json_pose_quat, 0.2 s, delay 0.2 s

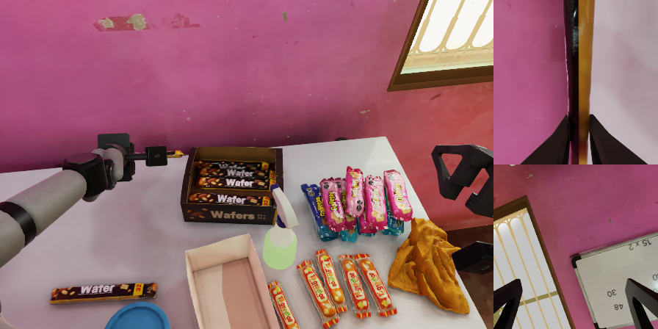R 281 -266 415, 92 2 -39, 12 93 34, 89. L 605 269 135, 68 -4 -74, -73 5 -68, 16. Camera 11 62 778, 64 -8 -77, -13 -99 0
{"right": {"position": [0.281, -0.266, 0.415], "rotation": [0.541, 0.146, 0.821, 0.108], "gripper": 0.089}, "left": {"position": [0.605, 0.269, 0.135], "rotation": [0.250, -0.635, 0.682, -0.263], "gripper": 0.016}}

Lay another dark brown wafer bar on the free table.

{"right": {"position": [0.281, -0.268, 0.413]}, "left": {"position": [0.613, 0.315, 0.114], "rotation": [0.293, -0.626, 0.654, -0.307], "gripper": 0.013}}
